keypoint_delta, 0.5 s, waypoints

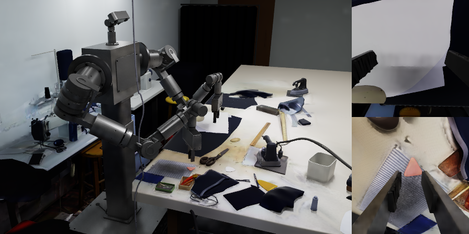R 83 818 1602, 1 100 0, 31 0 -95, 29. L 281 812 2189, -1 100 0, -31 0 -95, 96. Camera 886, 0 34 94, 100 0 0

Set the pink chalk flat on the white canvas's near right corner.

R497550491523500528477500473
